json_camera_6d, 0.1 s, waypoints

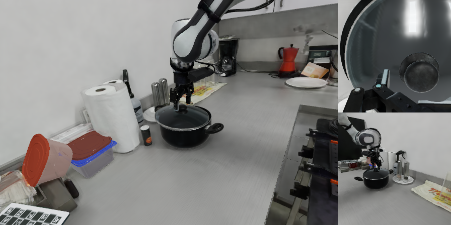R 60 -23 756, 5 90 43, -63 36 -69, 84. Camera 473, -12 -89 -44
{"arm": {"position": [0.060, -0.023, 0.756], "rotation": [0.774, 0.236, -0.587, -0.631, 0.358, -0.688], "gripper": 0.084}}

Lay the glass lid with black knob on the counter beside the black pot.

{"arm": {"position": [0.055, -0.023, 0.758], "rotation": [0.770, 0.264, -0.581, -0.638, 0.341, -0.690], "gripper": 0.044}}
